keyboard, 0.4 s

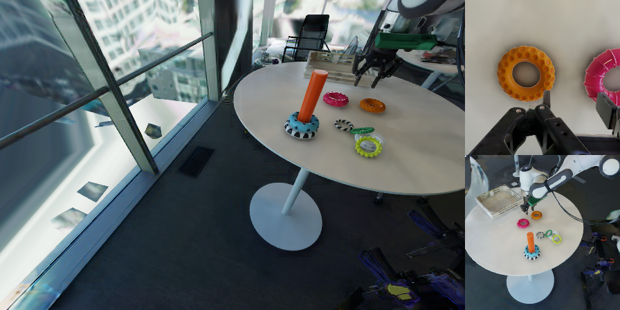R 498 291 650, 3 100 1, -95 2 31, 54. Camera 378, 1 72 69, 100 -1 0

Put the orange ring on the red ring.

> d19 f3 s1 e4 x1
